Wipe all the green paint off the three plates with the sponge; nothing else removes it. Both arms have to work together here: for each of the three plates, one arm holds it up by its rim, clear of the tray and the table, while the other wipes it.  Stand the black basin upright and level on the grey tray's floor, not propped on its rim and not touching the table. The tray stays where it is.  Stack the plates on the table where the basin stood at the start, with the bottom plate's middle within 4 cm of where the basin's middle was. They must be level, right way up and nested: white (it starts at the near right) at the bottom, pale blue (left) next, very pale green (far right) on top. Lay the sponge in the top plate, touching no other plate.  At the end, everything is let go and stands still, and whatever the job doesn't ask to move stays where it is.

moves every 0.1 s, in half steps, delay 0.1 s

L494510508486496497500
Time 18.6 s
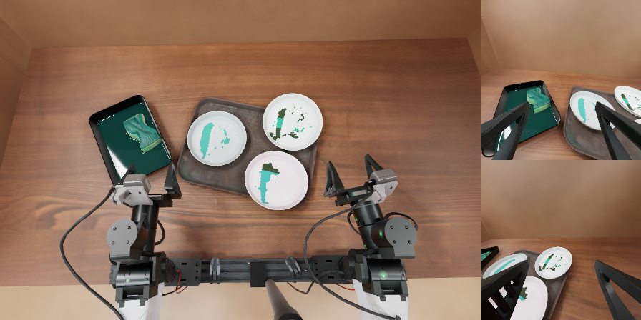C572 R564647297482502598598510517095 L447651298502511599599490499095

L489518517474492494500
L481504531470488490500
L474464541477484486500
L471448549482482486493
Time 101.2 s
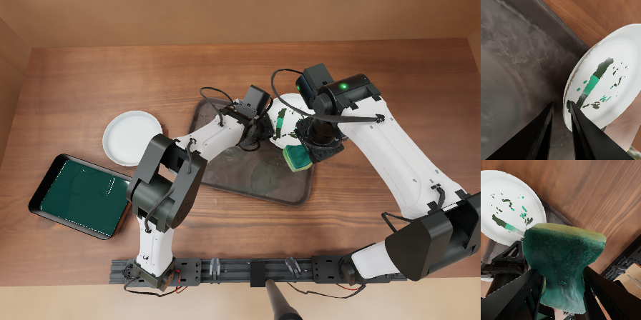C572 R544655307500600497542497409046 L521690335542587526585452523025

L502498501501496498488
L502498501501498498488
L498498499500498500495
hold
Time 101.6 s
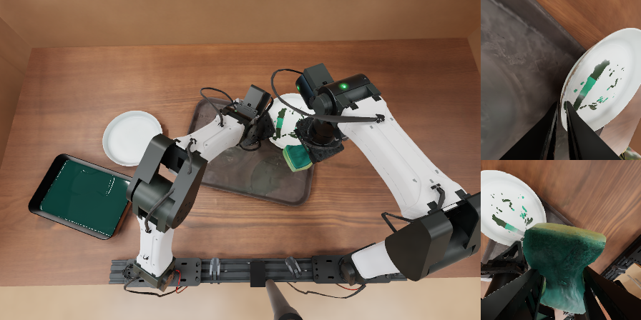C572 R544655307500600497542497409046 L522690336543586527584451524014

hold
hold
L496500498500500500487
L496500498500500500487
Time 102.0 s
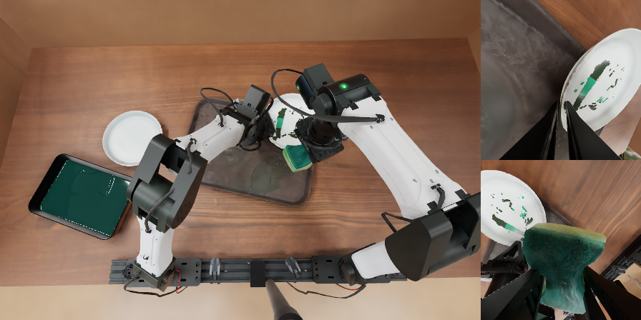C572 R544655307500600497542497409046 L522690336543586527584451524008

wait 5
L500470504503500499498
L504442510505500498498
L507428516508500497498
L503412503507488494498
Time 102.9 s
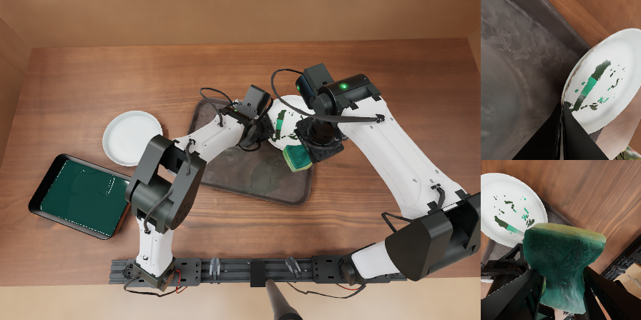C572 R544655307500600497542497409046 L521689334541588524585453525003

L495398487504476495498
L496410488504478495498
L488440471499470497498
L473478450490462503498
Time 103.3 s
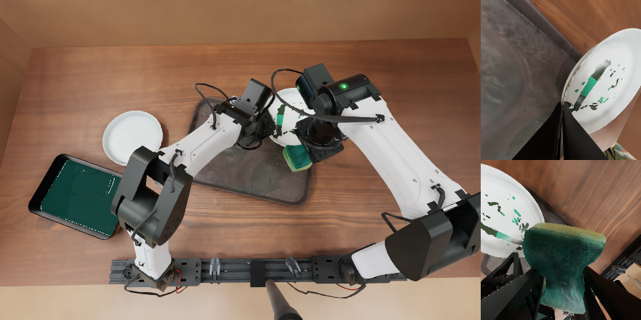C572 R544655307500600497542497409046 L520678332542587528581451532003

L465492438485456505498
L469482444490452503498
R478498517 L471472454494450500498
R453498535502500501500 L471472456496448500498
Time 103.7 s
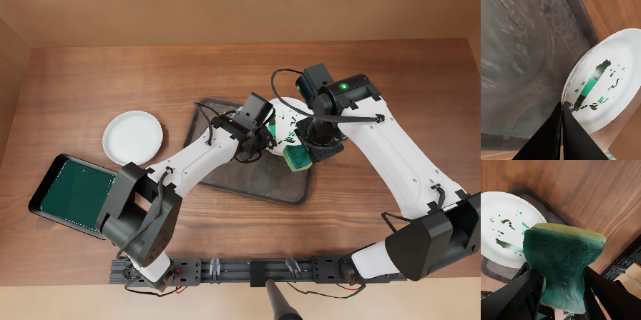C572 R544655308500600498542498409046 L516678321534590527575457551003

R454500533 L479478472498460499498
R447502528 L479482476497464501498
R443498535 L478484474497464501498
R436498541502502501500 L478484469497464501498
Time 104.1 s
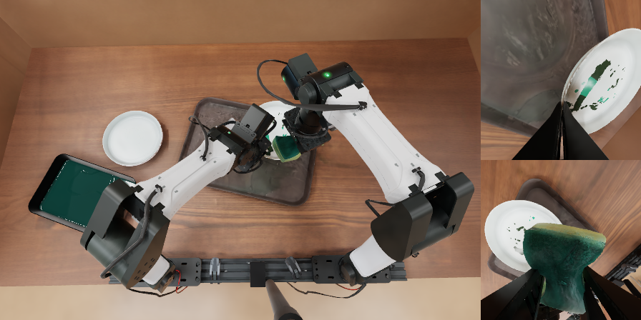C572 R536655314500600499543499410046 L513676314528591529564460566003

R437502539 L481482473498468499498
R443500533 L482484480500472500498
R448500531 L483486484499476502498
R455502525502504501500 L489488485499482502498
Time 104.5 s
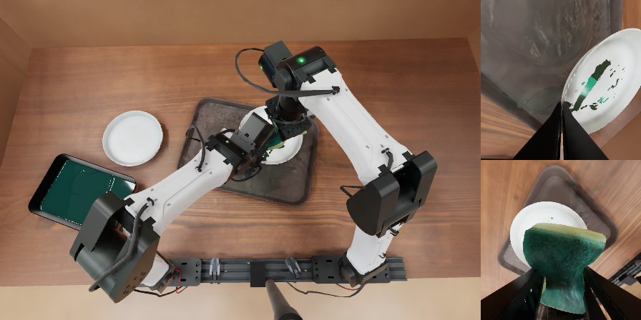C572 R526654322499600500543500410046 L510675309524593529554462575003

R465502518 L491488490501484503498
R477510508 L492488494503488503498
R484516502496504498500 L492488499503492503498
R487522499495504496500 L491490501503496503498
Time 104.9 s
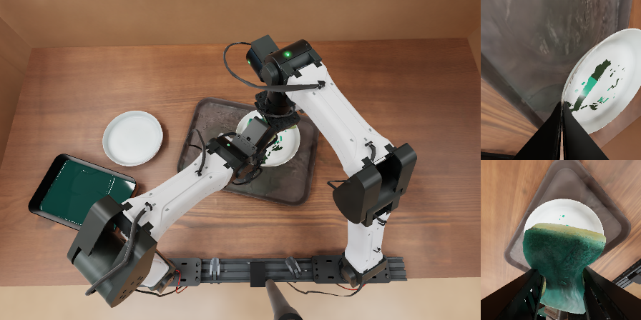C572 R521655325499600501543501410046 L509675307521593529549464579003

R486522498 L491490501
R486522498 L493490501
R487520499497500497500 L491490501
R490520498 L493490501
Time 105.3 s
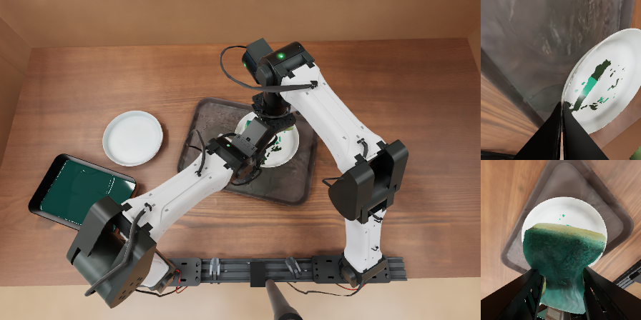C572 R520657325500600499542499409046 L508675306521594528549465580003

R492516499 L493490501
R494510500 L495490502
R494506500 L495490502
R494506500 L496488505
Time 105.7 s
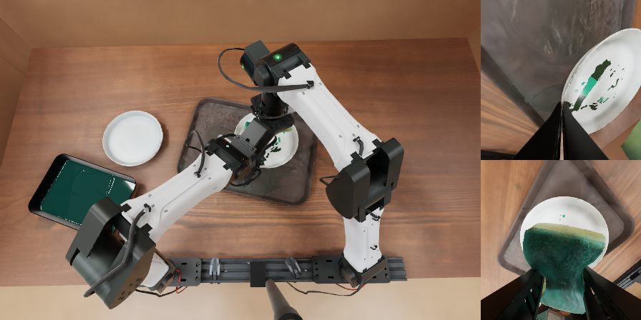C572 R519659325500600498542498409046 L508675306521594528549465580003

R494506500 L496488505
R496506500 L497490503
R496506500 L498494504
R497504501
